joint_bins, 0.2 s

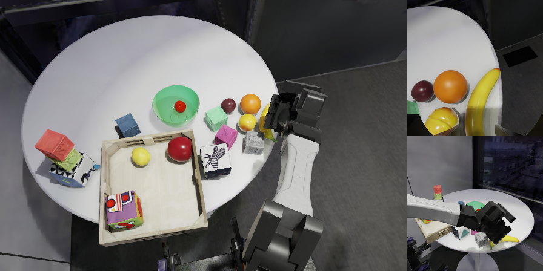R joints -37 134 115 -22 -21 -3, 517 -314 75, 78 -14 -61, -31 -93 -19, 49. Camera 150 1 766, 47 -12 -88, -25 -97 0

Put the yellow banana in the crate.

130 146 152 120 131 126 172
